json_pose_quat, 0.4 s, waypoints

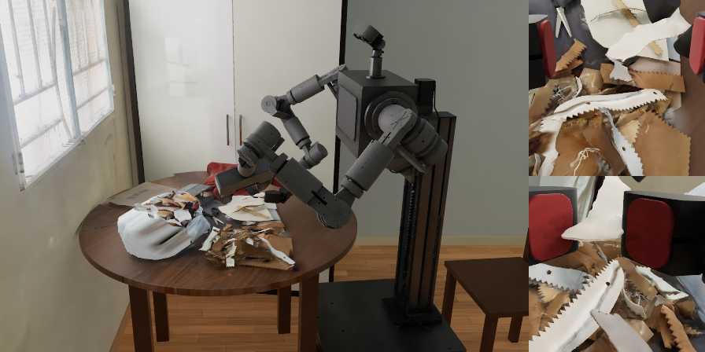R 398 -35 143, 56 83 2, 82 -56 13, 3. L 460 85 208, -2 -84 -55, -96 -13 24, 106. Camera 561 1777 880, -10 -93 -34, -99 10 0
{"right": {"position": [0.398, -0.035, 0.143], "rotation": [0.291, -0.597, -0.368, -0.651], "gripper": 0.003}, "left": {"position": [0.460, 0.085, 0.208], "rotation": [0.384, 0.698, -0.536, 0.279], "gripper": 0.106}}

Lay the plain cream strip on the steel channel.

{"right": {"position": [0.398, -0.044, 0.150], "rotation": [0.297, -0.557, -0.409, -0.659], "gripper": 0.001}, "left": {"position": [0.452, 0.082, 0.208], "rotation": [0.393, 0.642, -0.580, 0.311]}}
